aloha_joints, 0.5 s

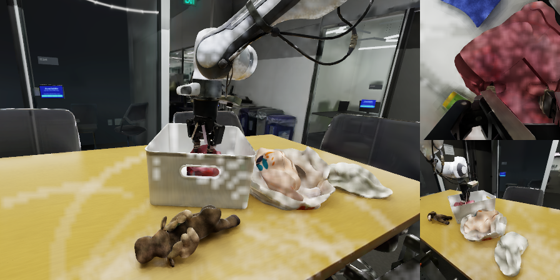R joints 16 33 11 -96 -7 129 -84, 620 286 121, 0 0 -100, -92 -39 0, 55. Camera 20 549 334, 87 -41 -26, -41 -91 6
[0.271, 0.571, 0.187, -1.667, -0.124, 2.250, -1.472, 0.62]

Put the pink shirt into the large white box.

[0.271, 0.564, 0.185, -1.674, -0.124, 2.250, -1.472, 0.18]
